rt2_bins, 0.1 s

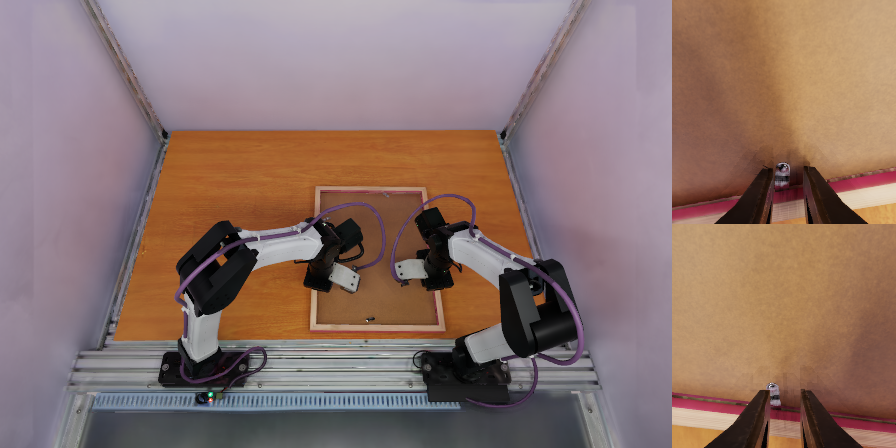R 212 -237 39, 2 1 -100, 99 16 2, 15. L 211 35 29, -1 2 -100, -97 25 1, 17. Camera -163 4 967, 51 -1 -86, 0 -100 1

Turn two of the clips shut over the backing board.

0 128 128 128 128 128 128 211 128 128 128 128 128 128 211
